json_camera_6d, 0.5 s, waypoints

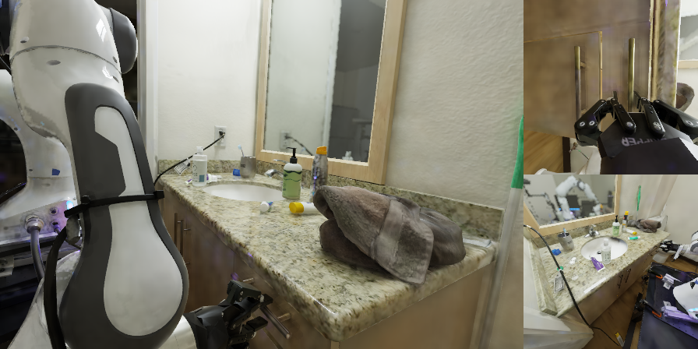R 1 244 463, 64 12 76, 22 -97 -3, 39. Camera 208, 6 -99 -14
{"arm": {"position": [0.001, 0.244, 0.463], "rotation": [-0.737, -0.188, 0.649, 0.220, -0.975, -0.033], "gripper": 0.039}}

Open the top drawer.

{"arm": {"position": [0.004, 0.239, 0.463], "rotation": [-0.727, -0.193, 0.659, 0.232, -0.972, -0.030], "gripper": 0.000}}
